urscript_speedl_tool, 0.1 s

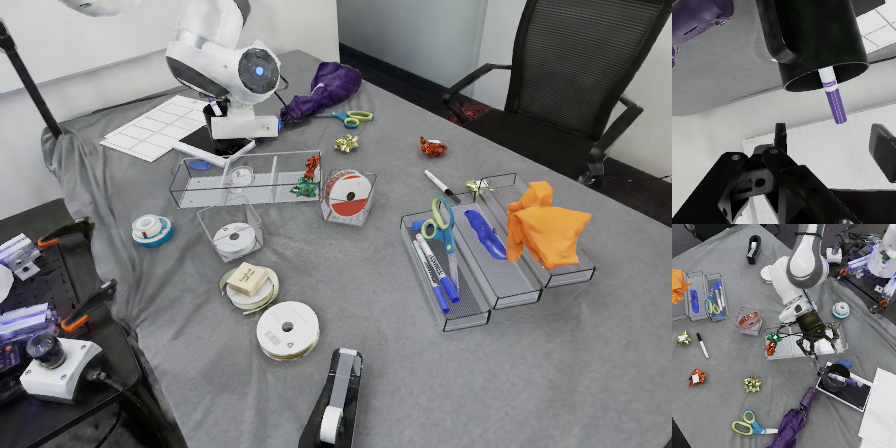R -278 424 933, -40 47 79, -91 -23 -33, 62. Camera 602, -4 67 74, 100 6 0

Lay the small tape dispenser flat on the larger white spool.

speedl(in_tool([0.066, -0.024, -0.045, 0.31, 0.36, 0.51]), a=5)
rq_move(75)
